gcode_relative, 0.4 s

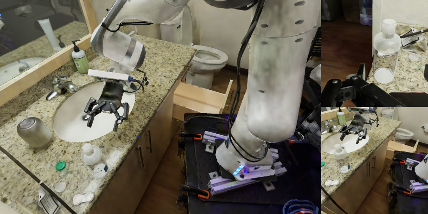R -18 492 126, -93 13 -35, 13 99 1, 88. Camera -356 276 608, 68 4 -73, 6 -100 0

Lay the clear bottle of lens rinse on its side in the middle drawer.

G91 G1 X0.3 Y0.4 Z0.1 A-0.1 B0.1 C-0.3 S88.4
